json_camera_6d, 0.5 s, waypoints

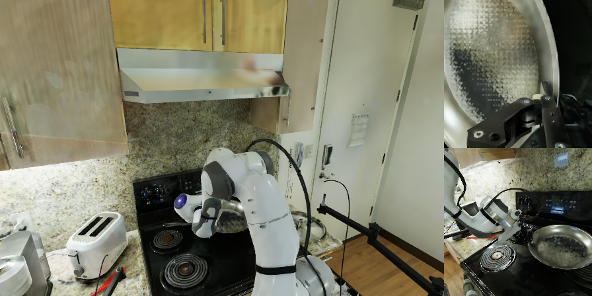R -61 436 1199, 33 62 71, -44 77 -47, 5. Camera 903, 0 -95 -31
{"arm": {"position": [-0.061, 0.436, 1.199], "rotation": [0.834, 0.156, -0.529, -0.440, 0.766, -0.468], "gripper": 0.005}}

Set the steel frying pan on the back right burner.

{"arm": {"position": [0.013, 0.427, 1.235], "rotation": [0.821, 0.178, -0.542, -0.467, 0.756, -0.459], "gripper": 0.000}}
